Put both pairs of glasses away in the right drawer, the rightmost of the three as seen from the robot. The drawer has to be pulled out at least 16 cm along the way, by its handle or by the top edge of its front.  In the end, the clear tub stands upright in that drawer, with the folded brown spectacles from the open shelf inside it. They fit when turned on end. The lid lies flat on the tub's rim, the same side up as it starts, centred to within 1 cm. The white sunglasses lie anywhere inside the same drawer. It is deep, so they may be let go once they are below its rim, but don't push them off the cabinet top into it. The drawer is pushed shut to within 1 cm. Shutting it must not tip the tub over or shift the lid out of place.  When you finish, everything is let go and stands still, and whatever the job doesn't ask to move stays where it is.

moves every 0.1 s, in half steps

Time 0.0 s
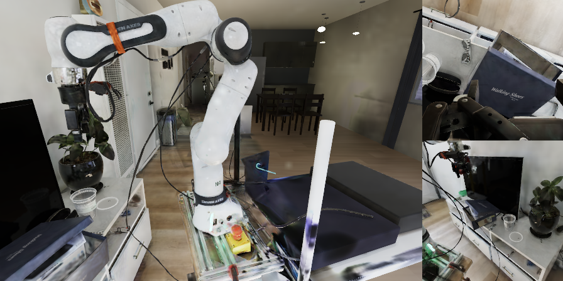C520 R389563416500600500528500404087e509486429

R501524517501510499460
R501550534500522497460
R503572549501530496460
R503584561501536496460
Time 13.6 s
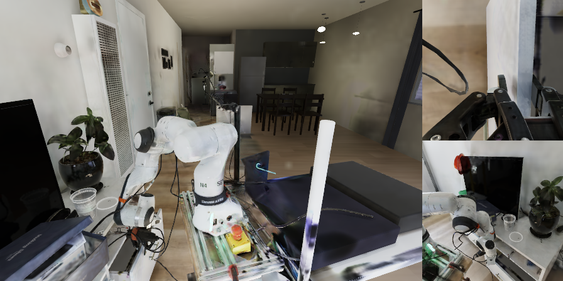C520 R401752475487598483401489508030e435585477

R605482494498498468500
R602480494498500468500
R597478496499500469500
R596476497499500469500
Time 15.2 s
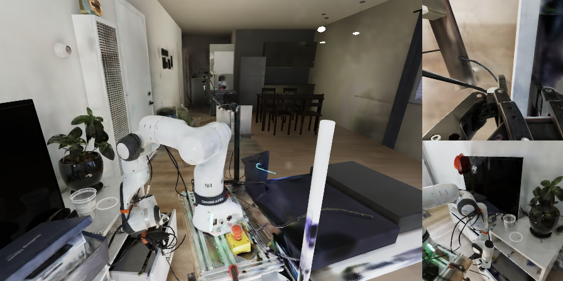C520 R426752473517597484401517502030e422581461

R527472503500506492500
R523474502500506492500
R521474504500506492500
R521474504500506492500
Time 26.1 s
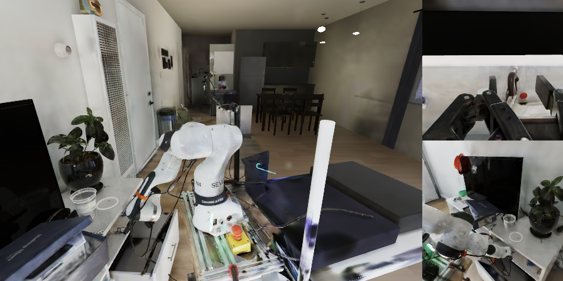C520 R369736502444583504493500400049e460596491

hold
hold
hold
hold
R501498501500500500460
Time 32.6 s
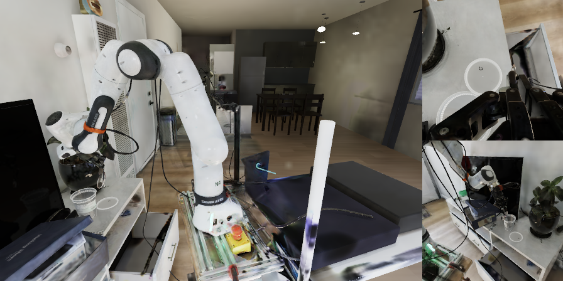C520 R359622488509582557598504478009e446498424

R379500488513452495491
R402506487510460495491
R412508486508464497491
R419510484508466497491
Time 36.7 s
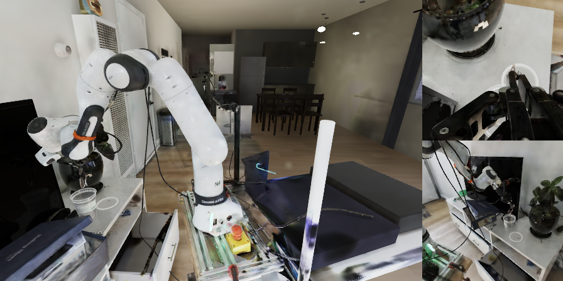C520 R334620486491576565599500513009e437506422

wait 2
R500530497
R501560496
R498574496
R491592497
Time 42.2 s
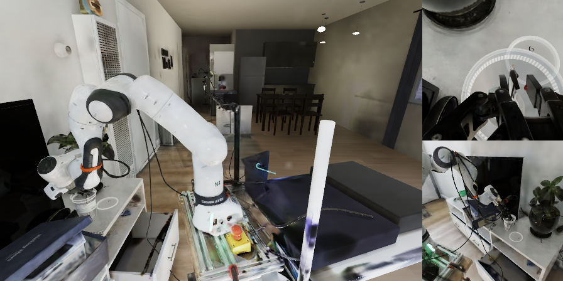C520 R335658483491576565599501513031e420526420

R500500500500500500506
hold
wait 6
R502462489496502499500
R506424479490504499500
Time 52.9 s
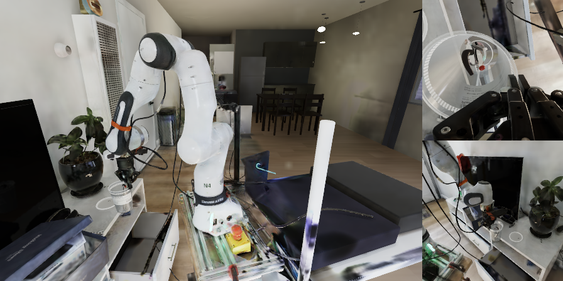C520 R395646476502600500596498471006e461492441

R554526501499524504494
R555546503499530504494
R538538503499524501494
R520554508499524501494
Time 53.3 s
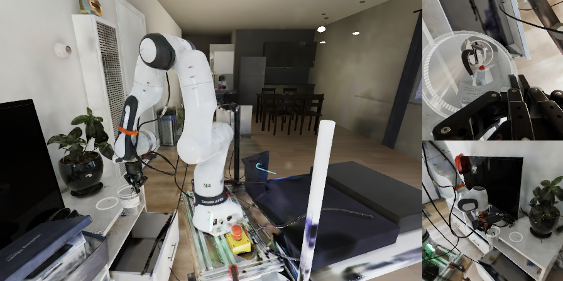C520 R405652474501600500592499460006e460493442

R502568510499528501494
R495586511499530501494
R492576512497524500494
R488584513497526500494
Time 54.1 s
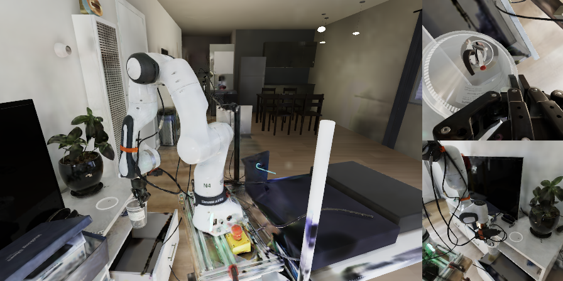C520 R409674474502600498579498438006e445507453

R476592516499528499494
R476600516499530499494
R476584516499524501494
R478590515499526501494
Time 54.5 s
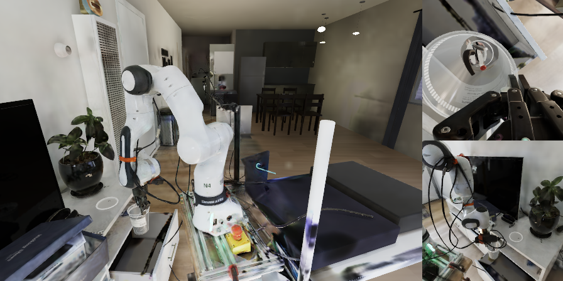C520 R409685475503600498571497429006e437517458

R478594512499528501494
R478604512499532501494
R476586511499526501494
R478592509496526502494
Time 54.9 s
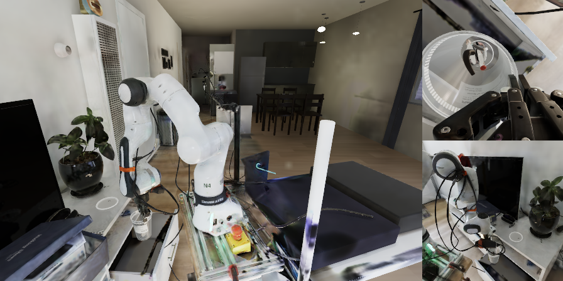C520 R409696475503600498562496422006e432527461

R478596509496526502494
R476604511496530502494
R478588509497524503494
R478594509496522502494
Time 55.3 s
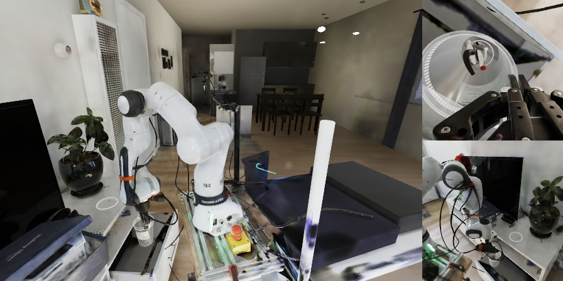C520 R410709476504600497552495415006e428539465

R478598506494520503494
R478606506493520502494
R478590506493516502494
R479594508492512500494
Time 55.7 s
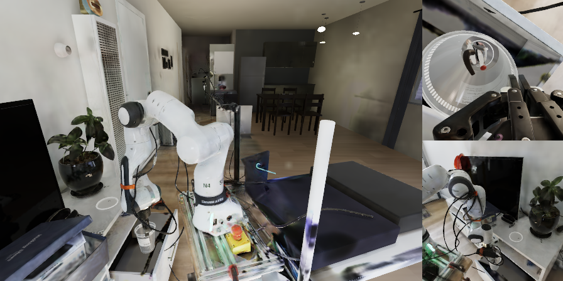C520 R410721476505600495547493412006e426551468

R479598505492510500494
R477606504487508499494
R479590502489508500494
R479594502487506499494
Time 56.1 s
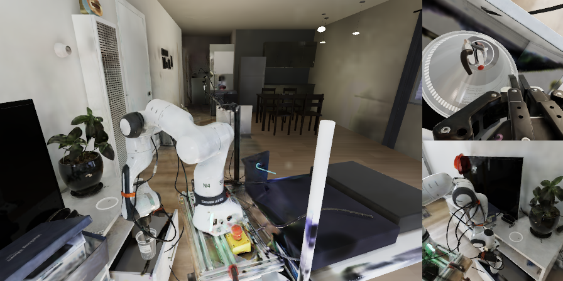C520 R409731476506600493545491411006e426561469

R482598502487506499494
R480608501486504498494
R480590501487502499494
R482596502489502500494
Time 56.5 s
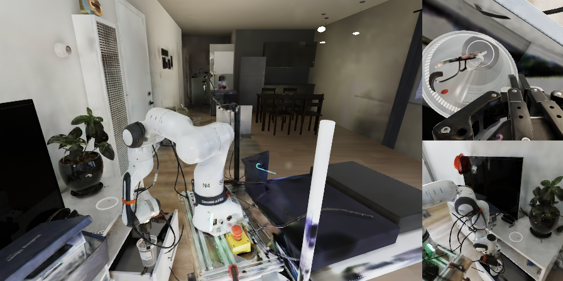C520 R409744476508599488543486411006e427574470

R483600503492502500494
R483604503493502502494
R484592502493502502494
R486586503494502503494
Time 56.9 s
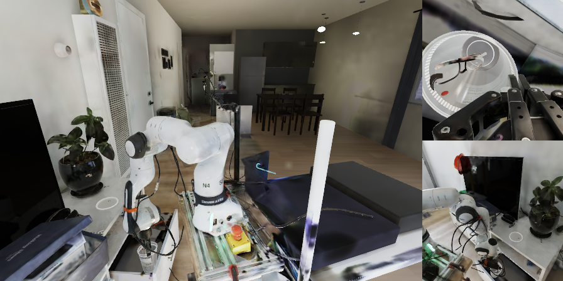C520 R409755476509599487543484411006e428584469

R486576503494502503494
R486568506
R486560506
R487552505
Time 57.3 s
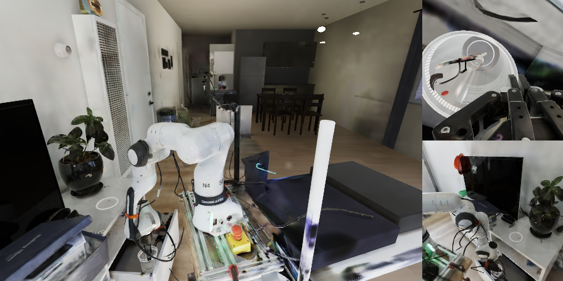C520 R408763476508599487544485411006e430593468

R487544505
R489538503
R492534503
R492532503
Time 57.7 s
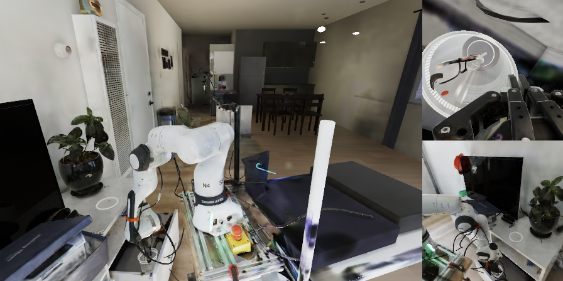C520 R408768476508599487544485411006e432598467

R493532502
R493528502
R493522502
R493516502
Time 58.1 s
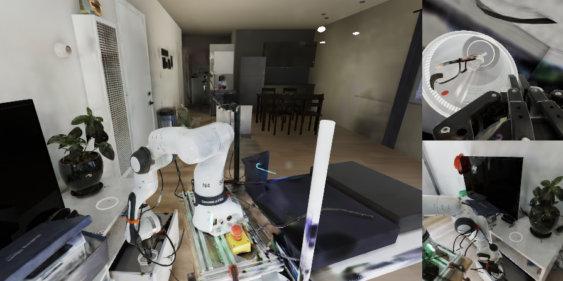C520 R408771476507599487544485411006e433600466

R494512500
R494512500
R496510499
R494510500
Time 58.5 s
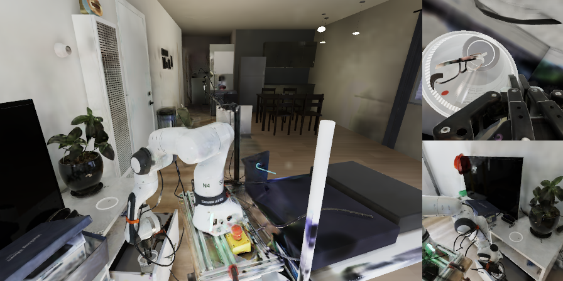C520 R408771477508599486543484411006e433601466

R496508499
R497504497
R496502496
R498500496
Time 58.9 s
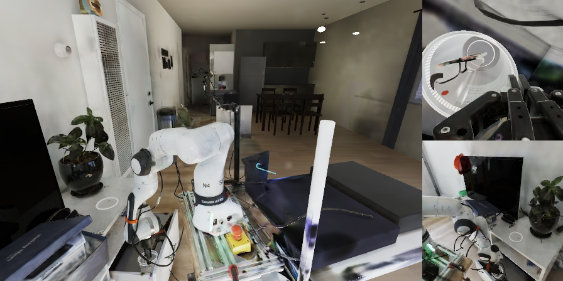C520 R407772477507599484543483411006e433602466

hold
hold
hold
hold
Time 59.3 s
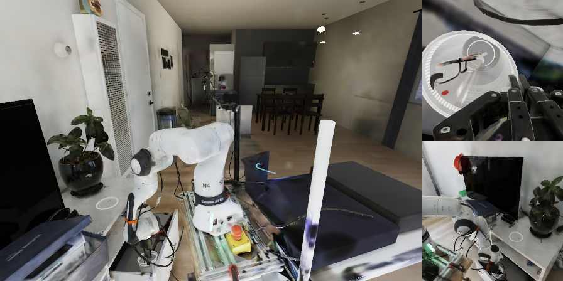C520 R407772476507599484543483411006e433602465

R500498500501500499530
R501498501501500499530
R501498501501500499529
R503498503501500499519
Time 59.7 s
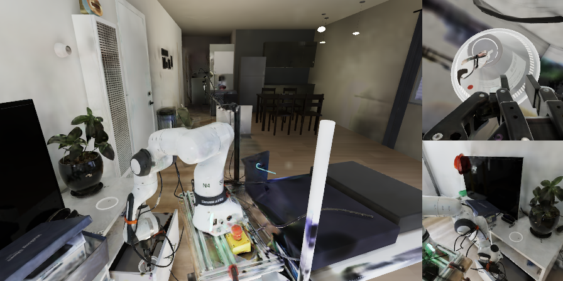C520 R407772476507598484543483411030e433602465

R503498506501500499510
R503498506
R503498506
hold
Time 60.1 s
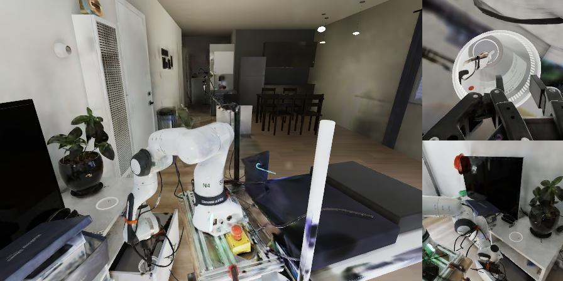C520 R407772476507599485543483411036e433602465

hold
hold
hold
hold
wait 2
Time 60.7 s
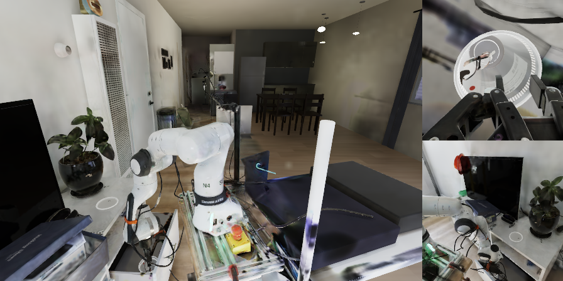C520 R407772477507599485543483411036e433602465

hold
hold
R501452499499500499510
R501404499499500499510
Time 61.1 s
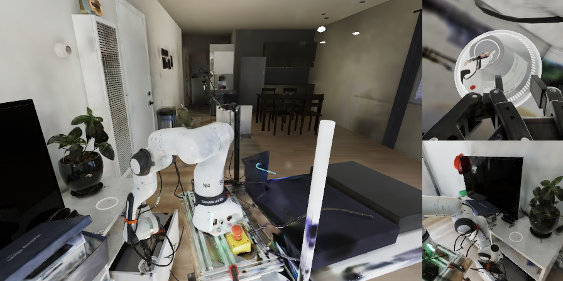C520 R407771477508599485543483411042e432600465

R503358497499500499508
R505328494
R510312493
R517356488
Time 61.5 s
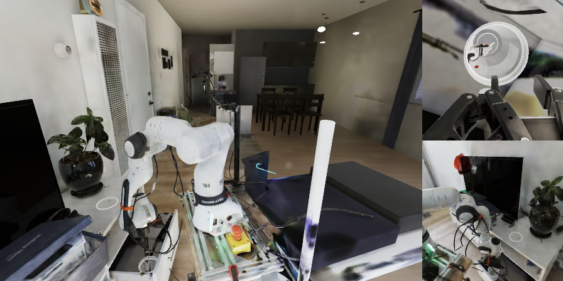C520 R404751479508599486543484411045e427581469

R519356488499500501500
R517354491502500504500
R511340494503502506500
R503326497504502507500
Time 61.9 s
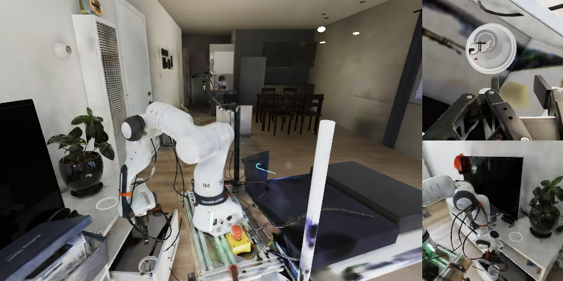C520 R405733480508599487543485411045e426562470

R497316500504500507500
R496312502504500507500
R497314503506500505500
R500316503506500505500
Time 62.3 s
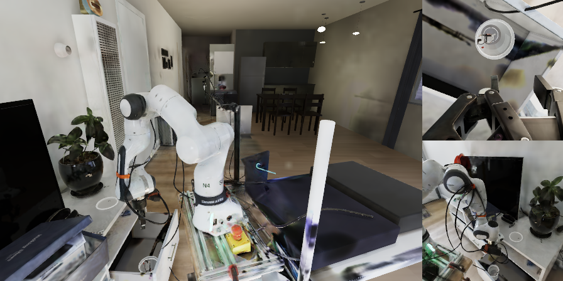C520 R403711482505599491543489410045e429542468

R501318501506498505500
R492322506507498504500
R479326508507498504500
R455366510506498503500
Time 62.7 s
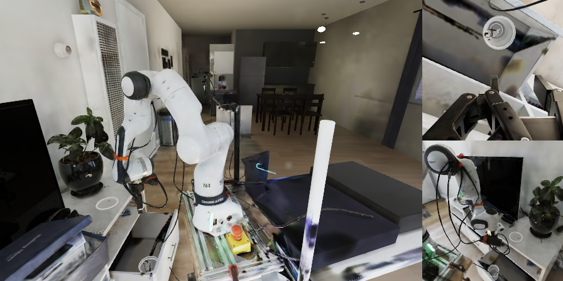C520 R400685485503600494542494409045e436519460

R434404509506496503500
R423438512506496503500
R440468512504496501500
R430492519
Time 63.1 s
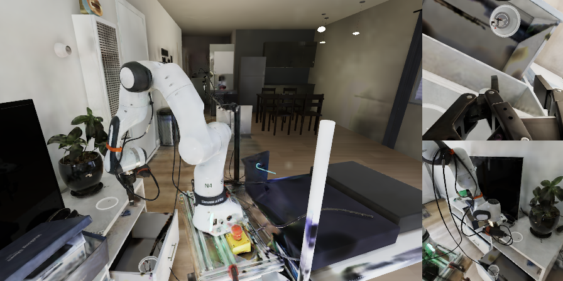C520 R390674485501600496542496409045e438512452

R422508525
R405518531504496501500
R417524529506494500500
R413532528506494500500
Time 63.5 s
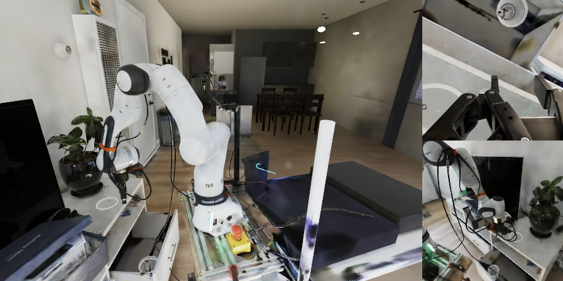C520 R381673487500600497541497409045e436514451

R408536528504494498500
R402536531504496498500
R413532531504496501500
R422532531504496501500
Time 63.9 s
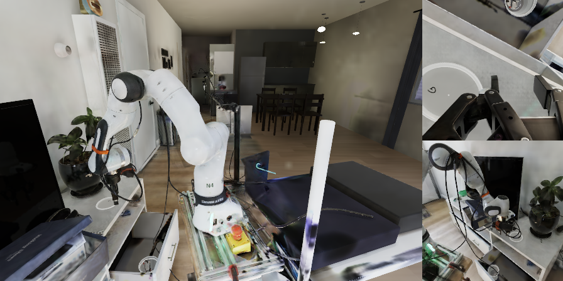C520 R368676488500600498541498409045e430521451

R432530529504494498500
R439528527504494498500
R444524524504494498500
R451524523503496500500
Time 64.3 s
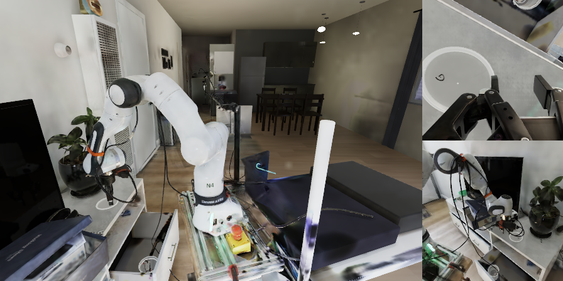C520 R361677490500600498542498409045e427525451

R458522521503496500500
R464522521504496498500
R467520518504494498500
R468520517504494498500
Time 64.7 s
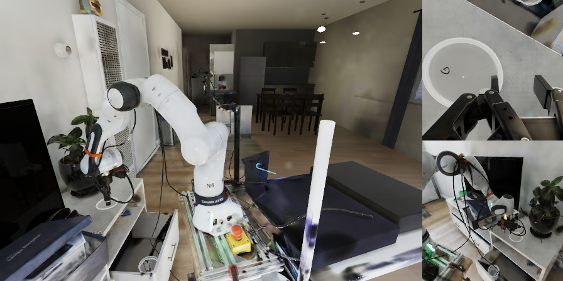C520 R357678491500600498542498409045e426528451

R468518517504494501500
R474518516503496500500
R481516518
R485516516
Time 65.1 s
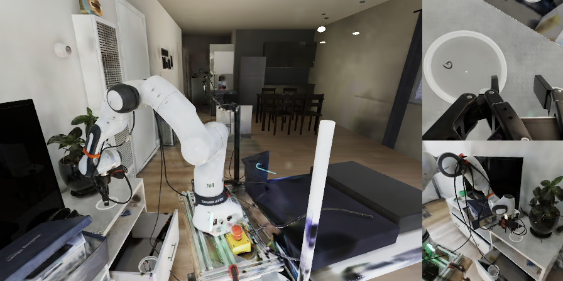C520 R355679491500600498542499409045e425529451

R488514516504496498500
R489514514504496498500
R492512512
R493510507
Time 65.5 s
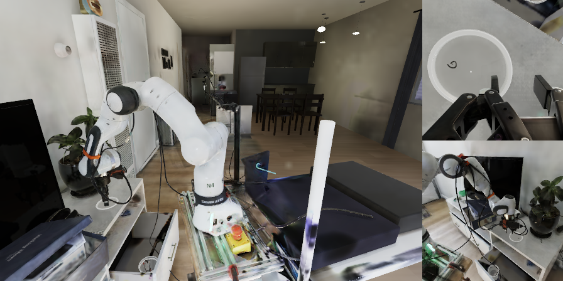C520 R354680493500600500543500410045e424531451

R496506504
hold
hold
R501496499
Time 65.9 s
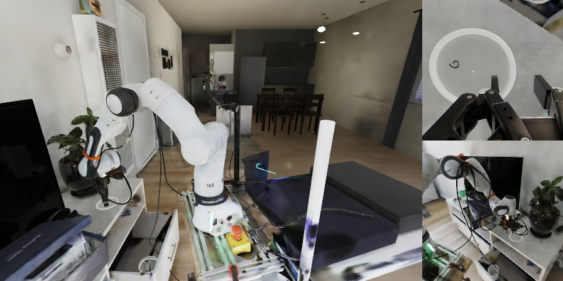C520 R353681493500600500543500410045e424532451

R501496499
R503496497
R503496497
R503496497
R503496497
R503496497
R503496497
R503496497
R504496498
R504496498
R504496498
R504496498
R504498498
R504498498
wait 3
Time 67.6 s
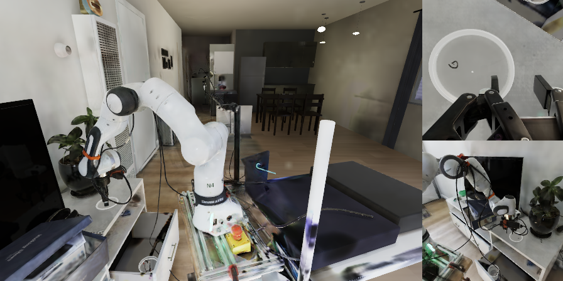C520 R354681493501600500543500410045e424532451

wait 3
R499514501
R499526501
R499534501
R496532502
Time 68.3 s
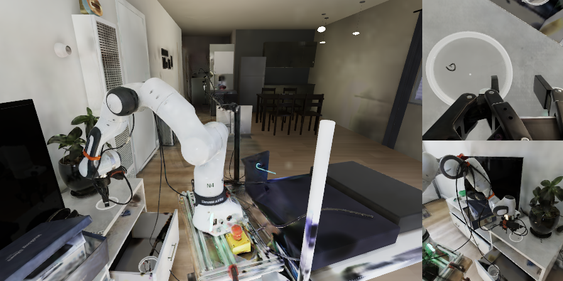C520 R355682492501600500543499410045e424532451

R493536502
R490536505
R486536506
R483536506
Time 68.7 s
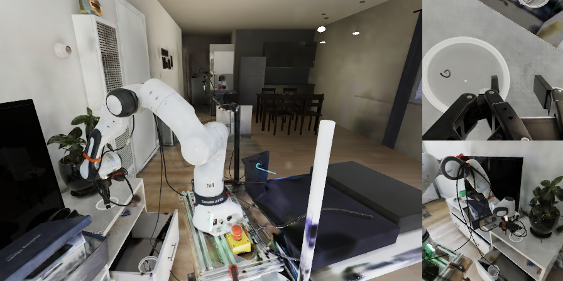C520 R356684492502600500543499410045e423533452

R480534506
R479532508
R476532508
R476532508500500506500
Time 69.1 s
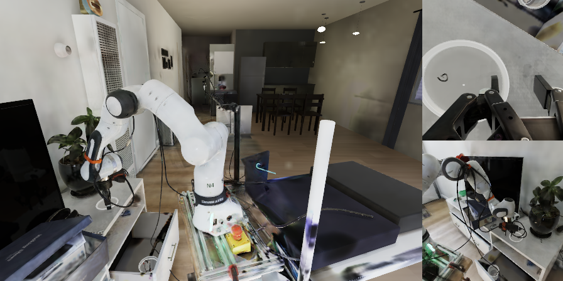C520 R357686492503600500543499410045e423534452

R476528508500500506500
R476526508500500506500
R473522508500500506500
R473522508502500507500
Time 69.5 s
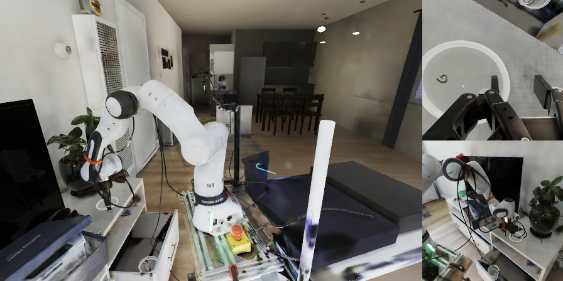C520 R357686492503600500543499410045e422535452

R475522506500500506500
R480520506
R486516503
R492508503
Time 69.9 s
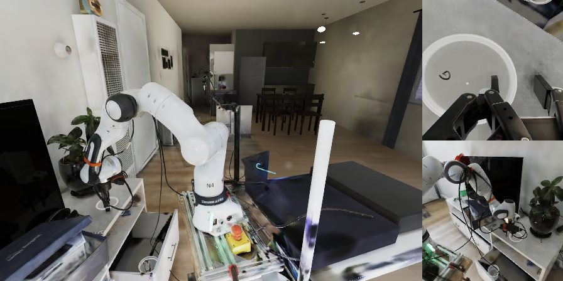C520 R354689493501600500543500410045e422538453

R496502502
hold
R501496499
R503496497
R503498497
R504498498
R504498498
R504498498
R504498498
R504498498
R504498498
R504498498
R504498498
R504498498
R504498498
R504498498
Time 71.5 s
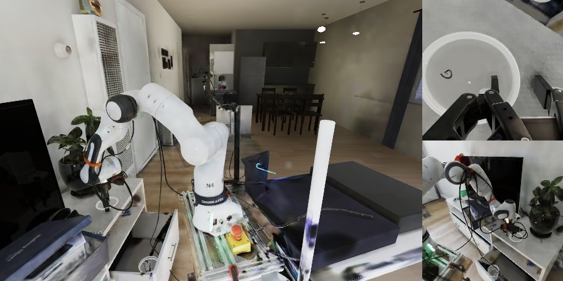C520 R353690493500600500543500410045e422538453

R504496498
R503496500
R501496499
R501496499500500500460
R501496499500500500460
R501496499500500500460
